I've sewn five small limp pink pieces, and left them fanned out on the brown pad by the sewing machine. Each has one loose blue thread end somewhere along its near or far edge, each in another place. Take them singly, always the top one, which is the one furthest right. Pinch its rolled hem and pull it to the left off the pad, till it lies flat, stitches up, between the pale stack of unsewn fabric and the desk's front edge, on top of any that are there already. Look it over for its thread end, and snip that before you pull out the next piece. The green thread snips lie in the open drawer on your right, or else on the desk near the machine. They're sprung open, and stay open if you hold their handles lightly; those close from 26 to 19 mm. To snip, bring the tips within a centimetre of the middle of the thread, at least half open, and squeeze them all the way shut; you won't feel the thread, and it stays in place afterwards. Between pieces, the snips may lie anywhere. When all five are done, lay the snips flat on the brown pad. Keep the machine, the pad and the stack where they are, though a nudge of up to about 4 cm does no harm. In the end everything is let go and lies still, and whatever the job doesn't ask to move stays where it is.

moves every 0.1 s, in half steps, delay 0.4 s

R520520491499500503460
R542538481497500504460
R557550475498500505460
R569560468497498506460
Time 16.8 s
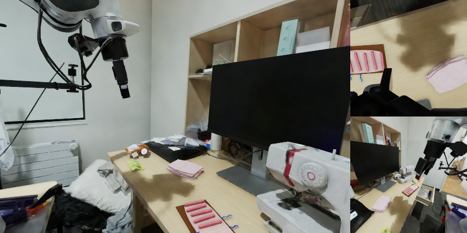C509 R463508385520597510467497594088e357427305

R575564467495498507460
R580566467494498506469
R565552477496498505479
R568550478496498505489
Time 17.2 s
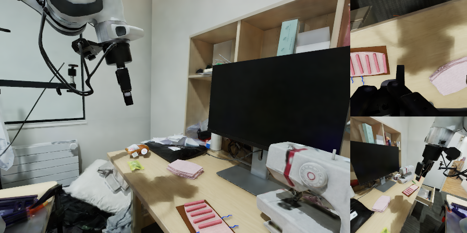C509 R467513382518598509468497595060e359425307

R572548478496496505500
R581552473496496505500
R570542477496498505500
R574546477496498505500
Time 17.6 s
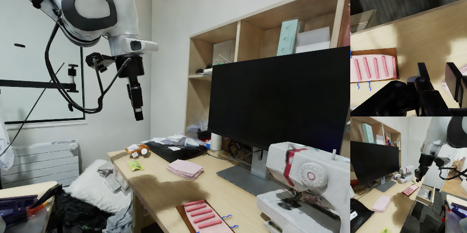C509 R476523377515599508469497595023e370419314

R576550476494498506500
R583556472494496506500
R572546478496496505500
R576550476496498505500
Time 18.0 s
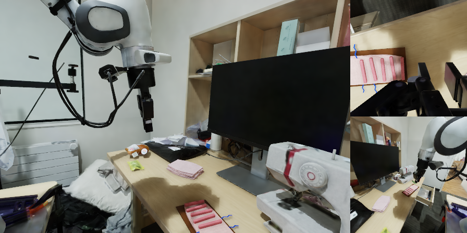C509 R483530374512599507469497595023e379416318

R579552474496498505500
R585556471496498505500
R573546475496496505500
R576550476496496505500
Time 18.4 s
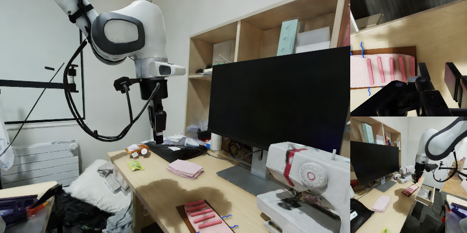C509 R492538369509599505469498595023e392414324

R579554477496496505500
R584558474496498505500
R572550478
R574554477498498505500
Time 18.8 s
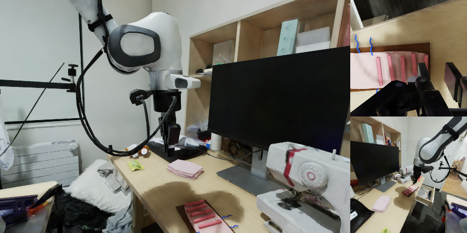C509 R499545366506600504469498595023e403415328

R575558479497498506500
R580564476497498506500
R570554482
R568560483
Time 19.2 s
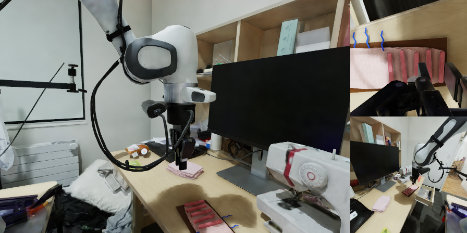C509 R508553361503600501468500595023e416418333

R565564485
R563564485
R560560485
R547542490
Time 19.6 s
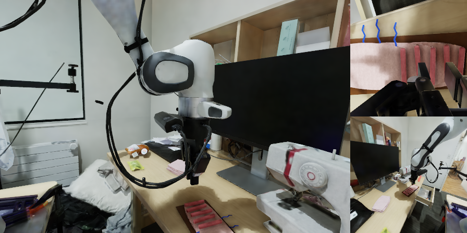C509 R516562358500600499468501595023e428422336

R542536493
R535530497
R533526498
R531524499
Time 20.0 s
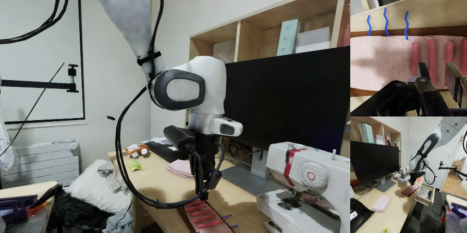C509 R521570355500600499468501595023e436426338

R529522498
R527520499
R525518500
R525518500
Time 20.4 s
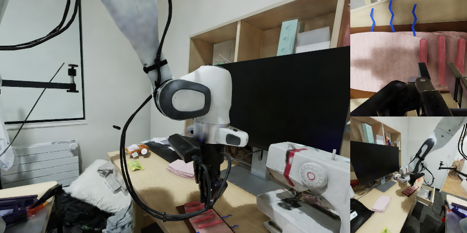C509 R524575354499600498468501595023e440430339

R523516501
R522510502
R519506505
R517500506
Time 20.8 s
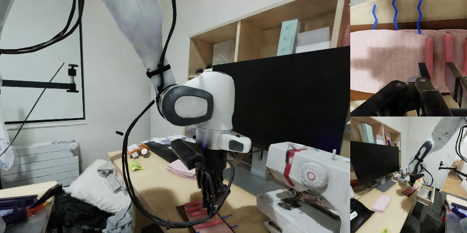C509 R526578353499600498468501595023e443432340

R517498506
R516498505
R514498504
R513500502
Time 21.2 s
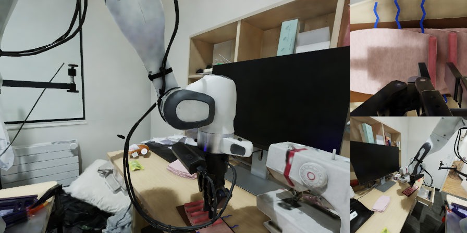C509 R527579353499600498468502595023e445433340

R508502502
R505502502
hold
hold
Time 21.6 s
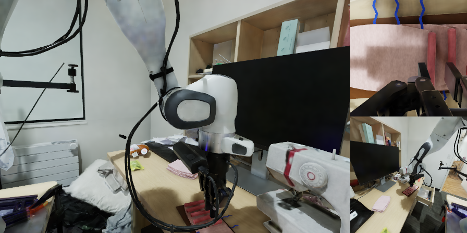C509 R528579353500600499468501595023e445433340

hold
hold
hold
R497504499501498502500
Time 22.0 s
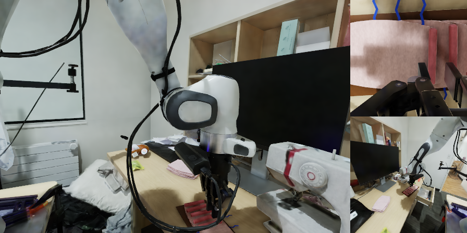C509 R529579353500600500467500595023e446433340

R495510498501496502500
R495512498
R496518497500496500500
R496520497
R497516499
R497516499
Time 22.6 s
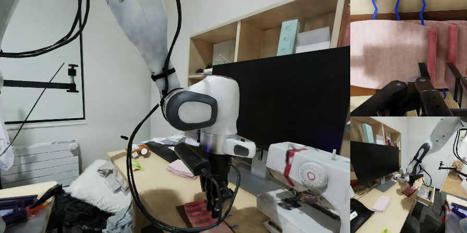C509 R529580353500600500466500594023e446434340

R497514499
R497516499
R497518499
R500518500
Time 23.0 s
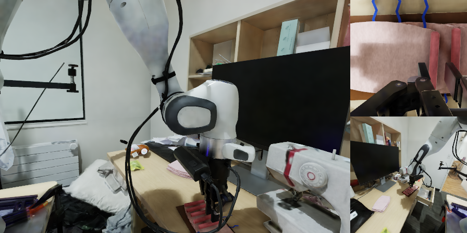C509 R528583353500600500465500594023e447435340

R500520500
R500518500
R500520500
R502518499
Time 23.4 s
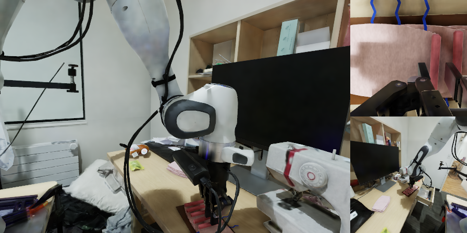C509 R528585353500600500465500594023e448436340

R502520499
R503520501
R503520501
R500500500
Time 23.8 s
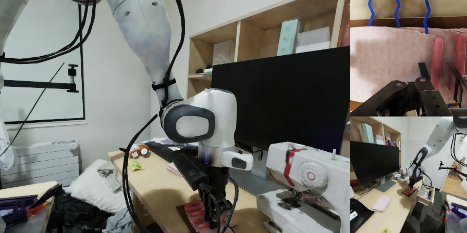C509 R528588353500600500465500594023e450437341

hold
hold
hold
hold
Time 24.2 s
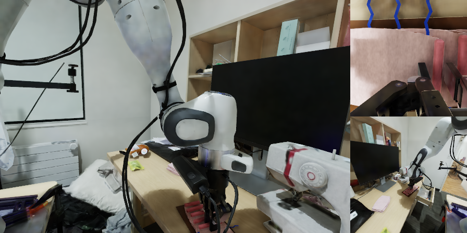C509 R528589353500600500465500594023e451438341

R500502500
R500504500
R500504500500500500478
R500504500500500500478
R498504501500500500481
R497506499500500500491
R496506497500500500493
R496506497500500500493
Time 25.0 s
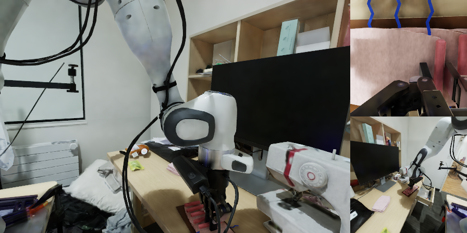C509 R528589353500600500465500594010e451438341

R496506497500500500493
R496506497
R496506497
R496506497
R496506497
R492476507
R485446515
R470434537500498500493
R454424558498496501493
R437422567497496504493
R425438574497494504493
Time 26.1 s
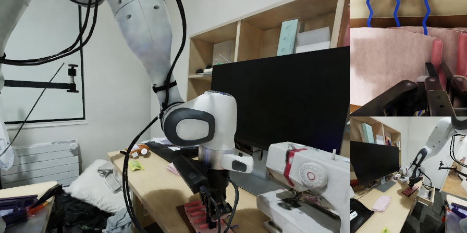C509 R528588354501600500465500594008e450438341

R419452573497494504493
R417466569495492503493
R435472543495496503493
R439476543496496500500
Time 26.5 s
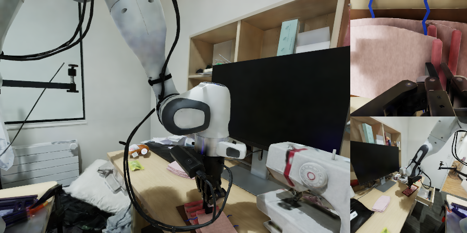C509 R526582362501600502462499593008e446435343

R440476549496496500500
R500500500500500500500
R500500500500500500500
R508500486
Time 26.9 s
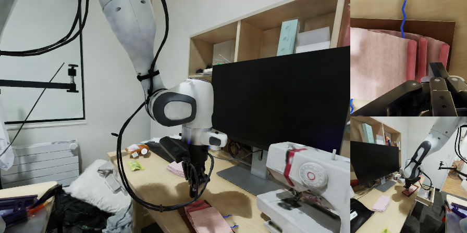C509 R516580375500600502458498591001e441432346

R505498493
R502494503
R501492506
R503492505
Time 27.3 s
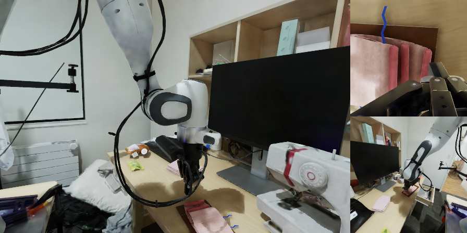C509 R514581376499600502457498590001e440431346

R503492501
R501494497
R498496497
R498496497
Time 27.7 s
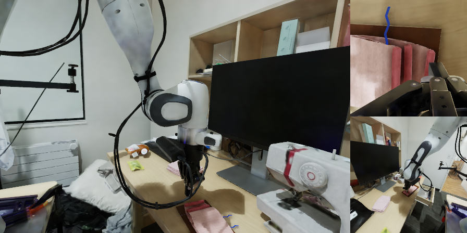C509 R515581377499600502457498590001e441432346

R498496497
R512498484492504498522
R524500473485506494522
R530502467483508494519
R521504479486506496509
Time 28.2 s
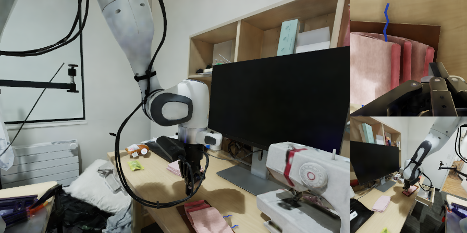C509 R515581377500600502457498590001e441432346

R519510485487506498500
R517514486490506499500
R519518485490506499500
R517518486491504500500
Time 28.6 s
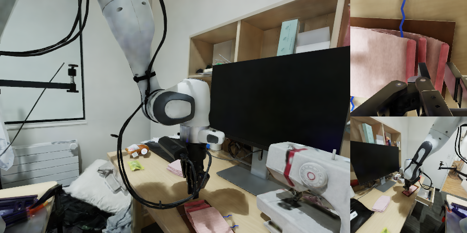C509 R518580373503600497458504591023e441432347

R517518486491504500500
R518518488491504500500
R517516486491504500500
R513514490491502500500
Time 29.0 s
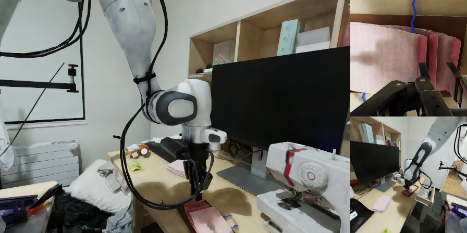C509 R521581370504600493461508592023e441433348

R509512495494502501500
R503512498494502501500
R502510499
R502510499
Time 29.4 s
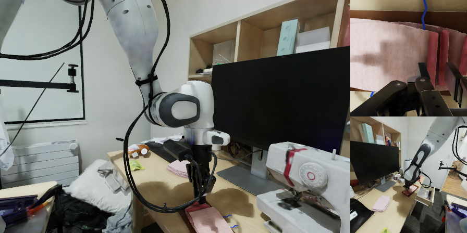C509 R523582369505599491462510592023e442434349

R502508499
R502508499
R502506499
R502504499
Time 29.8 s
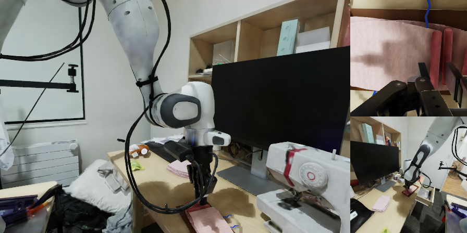C509 R523582368505599490462511592023e443434350

hold
hold
hold
hold
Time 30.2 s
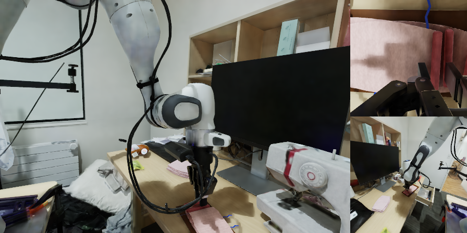C509 R523583368505599489462512592023e443435351

hold
R497504499
R499510498
R499510498
R499514498
R500516500
R503518501
R504520503
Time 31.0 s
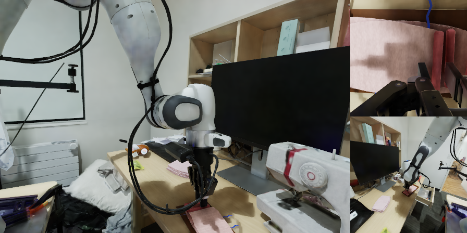C509 R523584368504599488462513592023e444436351

R506520503
R506520503
R507520505
R507520505
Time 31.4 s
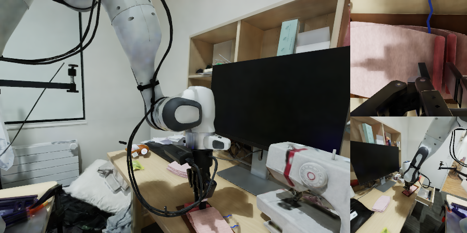C509 R523585368503599487462513592023e444436351

R508520507
R508522507504500495500
R508518507504500495500
R507516508
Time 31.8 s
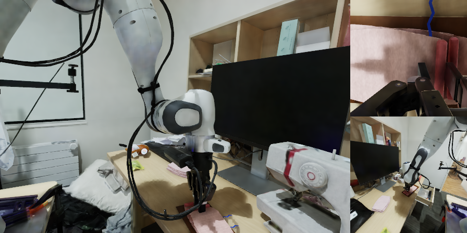C509 R522588367503599487462513592023e445438352

R500500500500500500500
hold
hold
hold
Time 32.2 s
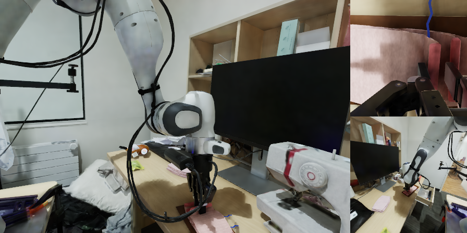C509 R523588367503599487462513592023e446438352

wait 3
R500498500
R500498500500500500478
R500498500500500500478
R500498500500500500481
R498498501500500500490
R498498501500500500490
R498498501500500500490
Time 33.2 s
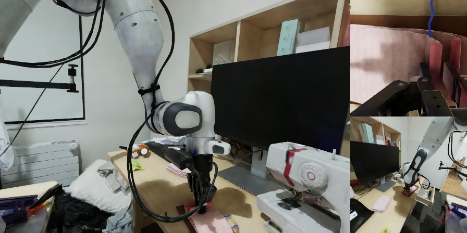C509 R523588367503599487462513592011e446438352

hold
hold
hold
hold
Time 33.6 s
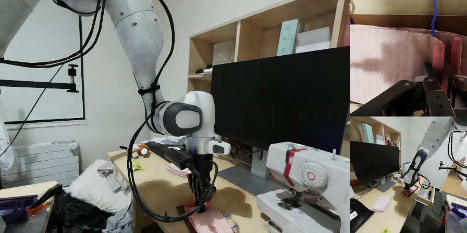C509 R523588368503599487462514592011e446438352

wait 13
R494470506
R488442511
R473432533500498500490
R457430549502496499490
R446442555502494499490
R437466560502492499490
R433484565502490499490
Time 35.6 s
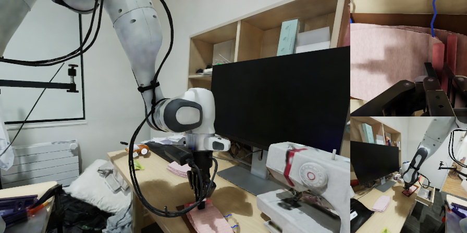C509 R523585369503599486462514592011e444436352

R434498567500490500490
R433504569502490499490
R437504572502490499490
R439502571502490499490
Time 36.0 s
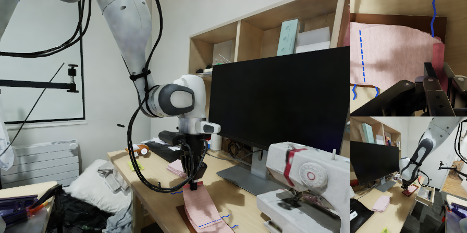C509 R515576380504599487459513590011e436431352

R441504572503490498490
R441506572503490498490
R443508571503490498490
R444514572503492498490
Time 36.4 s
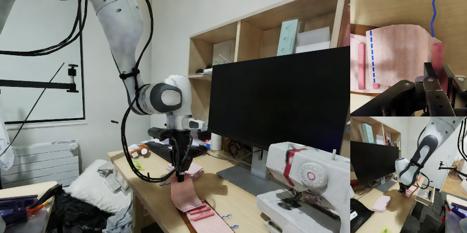C509 R505576391504599487454513588011e432429355

R445520574503494498490
R447526573503494498490
R450534574503494498490
R451542576503494498490
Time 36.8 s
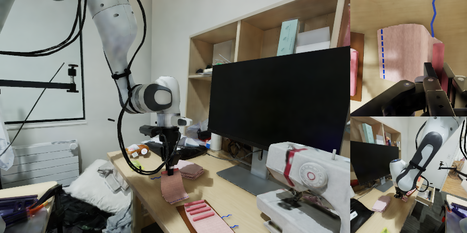C509 R497577401505599488450513586011e430429357

R453548576503494498490
R459552578503494498490
R467552576503496498490
R475550571
